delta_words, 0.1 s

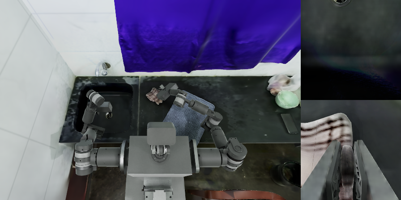R 64 1164 686, -50 71 50, 71 0 71, 9. L -368 1192 492, 3 100 -2, 100 -3 -1, 86. Camera 1208, -1 89 46, 100 1 0

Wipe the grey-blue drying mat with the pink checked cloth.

R right 26 up 58 near 4 tipaway 1 cw 1 tipleft 1 close 9 L tipaway 0
